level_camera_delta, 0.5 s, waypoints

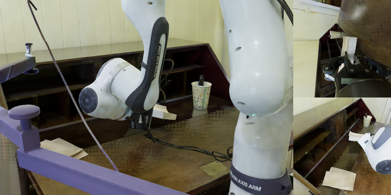R 3 394 1085, 45 37 81, -17 93 -33, 27. Camera 468, 0 30 95, 100 0 0

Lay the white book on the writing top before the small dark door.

R495526503501500501540
